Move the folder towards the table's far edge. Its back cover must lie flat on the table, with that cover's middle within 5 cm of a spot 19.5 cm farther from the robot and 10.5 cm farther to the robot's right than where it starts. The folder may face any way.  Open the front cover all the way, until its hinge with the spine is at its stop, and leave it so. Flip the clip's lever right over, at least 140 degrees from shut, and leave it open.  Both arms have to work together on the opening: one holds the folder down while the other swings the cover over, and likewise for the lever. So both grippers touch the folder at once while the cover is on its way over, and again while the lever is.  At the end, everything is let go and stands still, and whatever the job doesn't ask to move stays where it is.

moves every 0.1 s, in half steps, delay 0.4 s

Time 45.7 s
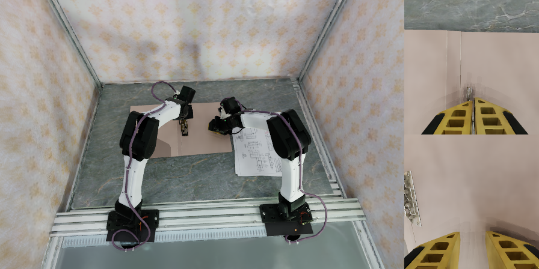C558 R514724396446582522584555501024 L477718418494585552599501510000

R568384491510498506520 L464424412502500498540
R569398487508496508506 L466438414502500498527
R565412475506492508500 L466444416502500498510
R561424467504492508500 L468446417
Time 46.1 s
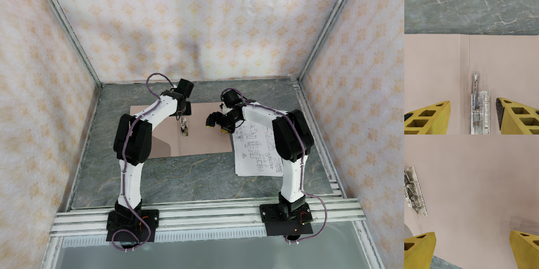C558 R518715394452586516587549497080 L475706411493586550599502510056

R541436470504490510500 L477450439
R529436473504490510500 L481454447
R523438475505490512500 L484462451
R525438477505490512500 L483468447
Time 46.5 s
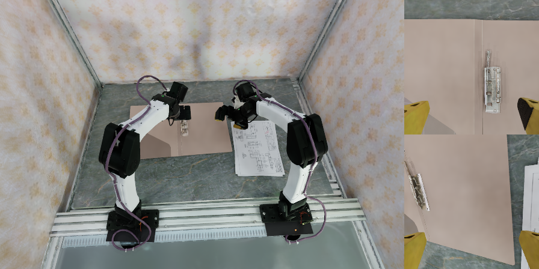C558 R530706394453586520587548495092 L469699399493587549599502510092

R523436479507492512500 L486466451
R517438481507492512500 L486466457
R511442479509492512500 L486468463
R509444482507492512500 L488470463
